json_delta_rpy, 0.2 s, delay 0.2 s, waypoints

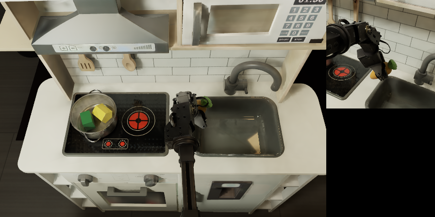R 360 -45 87, 49 -22 -84, -79 -52 -32, 37. Camera -5 16 727, 50 2 -86, -4 -100 -5

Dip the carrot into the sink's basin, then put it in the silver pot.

{"arm": {"position": {"x": -6.3, "y": 100.3, "z": 20.0}, "rotation": {"roll": -9.7, "pitch": 3.7, "yaw": 28.9}, "grip": 0.60}}
